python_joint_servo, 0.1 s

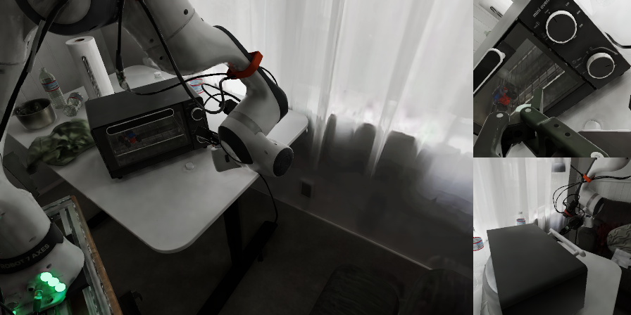R joints -5 34 -10 -119 71 94 72, 502 117 128, -4 96 -29, 68 -19 -71, 87. Camera 174 -564 653, 41 66 -63, 81 -58 -7
arm.servo_j([-0.080, 0.596, -0.174, -2.077, 1.240, 1.643, 1.265])
arm.gripper.move(0.087)

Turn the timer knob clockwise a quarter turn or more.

arm.servo_j([-0.074, 0.590, -0.173, -2.080, 1.245, 1.648, 1.265])
arm.gripper.move(0.088)
